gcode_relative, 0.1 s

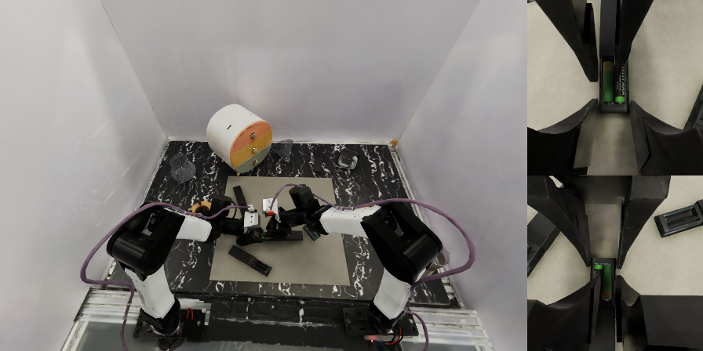R 280 12 55, 2 87 -49, 100 1 5, 16. L 271 41 24, 1 -91 -41, -100 0 -2, 34. Camera -81 8 817, 62 2 -78, -1 -100 -3

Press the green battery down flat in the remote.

T1 G91 G1 X-1.0 Y0.6 Z0.0 A0.0 B0.0 C0.0 S15.8
T2 G91 G1 X-0.5 Y-0.7 Z0.0 A0.0 B0.0 C0.0 S17.6
